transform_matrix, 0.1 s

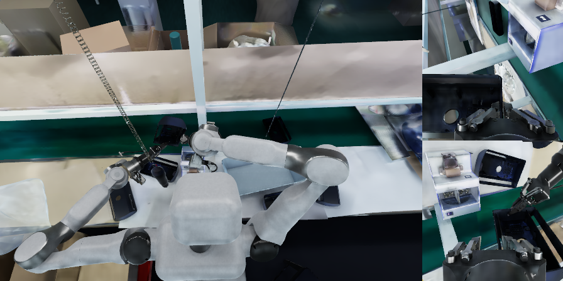R 427 60 347, 54 32 -78, 4 91 40, 37. L 487 173 233, 70 -68 -20, 7 35 -93, 5. Camera -91 -48 1183, 52 0 -85, -4 -100 -2
right matrix: -0.843 0.042 0.536 0.427 0.248 0.915 0.319 0.060 -0.477 0.402 -0.782 0.347; gripper: 0.037
left matrix: -0.707 0.071 0.704 0.487 -0.642 0.354 -0.680 0.173 -0.298 -0.933 -0.204 0.233; gripper: 0.005

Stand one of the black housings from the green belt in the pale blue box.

right matrix: -0.833 -0.002 0.553 0.432 0.197 0.933 0.300 0.076 -0.517 0.359 -0.777 0.356; gripper: 0.036
left gripper: 0.000
